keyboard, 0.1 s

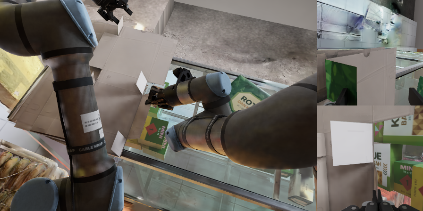R -41 775 481, -72 66 20, 64 75 -18, 2. L -146 702 863, 68 71 -19, 68 -71 -18, 87. Camera 811, 0 86 52, 100 0 0

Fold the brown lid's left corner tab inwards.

R> x2 L> a2 w1
